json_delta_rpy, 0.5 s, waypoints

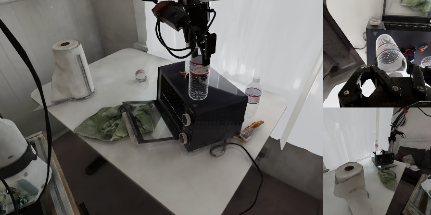R 577 -157 350, 14 -3 -99, 22 98 1, 60. Camera 155 -573 634, 42 66 -62, 81 -58 -6

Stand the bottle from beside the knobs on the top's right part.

{"arm": {"position": {"x": -0.9, "y": 5.3, "z": -7.0}, "rotation": {"roll": -0.2, "pitch": 0.4, "yaw": -0.1}, "grip": 0.24}}
